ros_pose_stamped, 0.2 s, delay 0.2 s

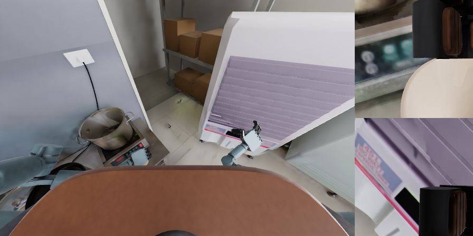R 461 -458 309, 68 20 -71, -22 97 7, 144, tips -79 -43 124, -125 -203 92, -100 -217 86, -14 -81 62, 5 -92 53. L 326 306 120, 25 68 -69, 86 -48 -16, 84, tips -71 64 113, -95 167 113, -66 168 113, -12 82 61, 8 92 54. Base. Camera 63 -2 929, 64 1 -77, 0 -100 -1
right_pose: {position: {x: 0.4614, y: -0.4584, z: 0.3092}, orientation: {x: -0.090, y: 0.919, z: 0.073, w: 0.376}}
right_gripper: {position: 0.1444}
right_thumb: {thumb_x: -0.0787, thumb_y: -0.0426, thumb_z: 0.1237}
right_index: {index_x: -0.1251, index_y: -0.2033, index_z: 0.0921}
right_middle: {middle_x: -0.1005, middle_y: -0.2170, middle_z: 0.0862}
right_ring: {ring_x: -0.0141, ring_y: -0.0815, ring_z: 0.0617}
right_little: {little_x: 0.0053, little_y: -0.0919, little_z: 0.0527}
left_pose: {position: {x: 0.3264, y: 0.3059, z: 0.1202}, orientation: {x: -0.808, y: -0.439, z: -0.293, w: 0.259}}
left_gripper: {position: 0.0843}
left_thumb: {thumb_x: -0.0711, thumb_y: 0.0639, thumb_z: 0.1133}
left_index: {index_x: -0.0950, index_y: 0.1668, index_z: 0.1133}
left_middle: {middle_x: -0.0663, middle_y: 0.1683, middle_z: 0.1126}
left_ring: {ring_x: -0.0120, ring_y: 0.0821, ring_z: 0.0607}
left_little: {little_x: 0.0084, little_y: 0.0921, little_z: 0.0538}
base: {forward: 0.0000, left: 0.0000, turn_left: 0.000}

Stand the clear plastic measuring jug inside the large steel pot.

right_pose: {position: {x: 0.4612, y: -0.4586, z: 0.3093}, orientation: {x: -0.089, y: 0.919, z: 0.073, w: 0.376}}
right_gripper: {position: 0.1447}
right_index: {index_x: -0.1255, index_y: -0.2038, index_z: 0.0915}
right_middle: {middle_x: -0.1006, middle_y: -0.2172, middle_z: 0.0859}
left_pose: {position: {x: 0.3348, y: 0.2906, z: 0.1858}, orientation: {x: -0.790, y: -0.501, z: -0.249, w: 0.249}}
left_gripper: {position: 0.0362}
left_thumb: {thumb_x: -0.0713, thumb_y: 0.0639, thumb_z: 0.1134}
left_index: {index_x: -0.0953, index_y: 0.1673, index_z: 0.1131}
left_middle: {middle_x: -0.0663, middle_y: 0.1685, middle_z: 0.1126}
left_ring: {ring_x: -0.0120, ring_y: 0.0823, ring_z: 0.0610}
left_little: {little_x: 0.0084, little_y: 0.0921, little_z: 0.0537}
